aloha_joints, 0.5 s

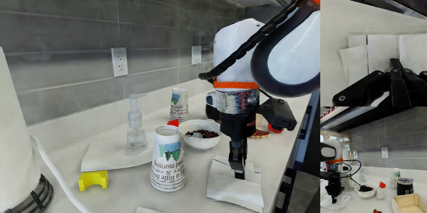R joints 14 -14 20 -168 12 147 -2, 253 158 16, -12 -4 -99, -41 91 1, 0. Camera 72 536 320, 75 -58 -31, -62 -79 -3
[0.237, -0.244, 0.354, -2.934, 0.215, 2.568, -0.036, 0.00]

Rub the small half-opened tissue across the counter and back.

[0.172, -0.272, 0.299, -2.999, 0.181, 2.592, -0.131, 0.00]
